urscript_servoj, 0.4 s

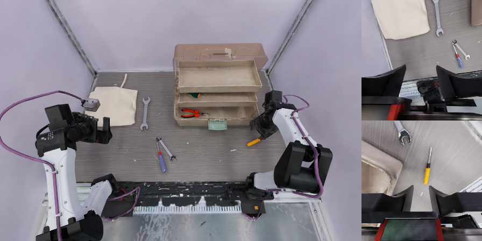R joints -12 82 57 -52 11 46, 258 -369 89, 18 -24 -95, -86 -52 -4, 47. L joints 19 51 60 -63 17 23, 204 337 213, 64 -10 -77, -17 -98 -1, 90. Camera -112 -5 864, 49 1 -87, 0 -100 -1
servoj([-0.2118, 1.4303, 0.9981, -0.9023, 0.2003, 0.8075]) # right
rq_move(121) # right
servoj([0.3274, 0.8836, 1.0459, -1.0931, 0.2994, 0.4061]) # left
rq_move(1) # left

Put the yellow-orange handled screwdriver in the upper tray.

servoj([-0.2111, 1.4379, 0.9438, -0.9576, 0.1623, 0.9064]) # right
rq_move(123) # right
servoj([0.3290, 0.8873, 1.0536, -1.0797, 0.3165, 0.3950]) # left
rq_move(2) # left
